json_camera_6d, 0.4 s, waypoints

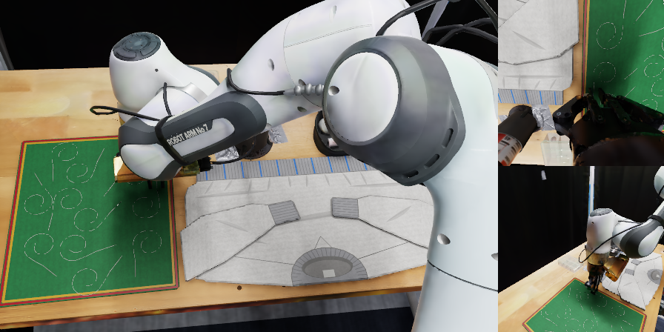R -181 30 987, -7 58 81, -99 8 -14, 16. Camera 856, 8 -58 -81
{"arm": {"position": [-0.181, 0.030, 0.987], "rotation": [0.151, 0.810, -0.567, -0.986, 0.085, -0.141], "gripper": 0.016}}

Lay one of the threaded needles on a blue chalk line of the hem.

{"arm": {"position": [-0.186, 0.032, 0.997], "rotation": [0.146, 0.808, -0.571, -0.987, 0.078, -0.141], "gripper": 0.016}}
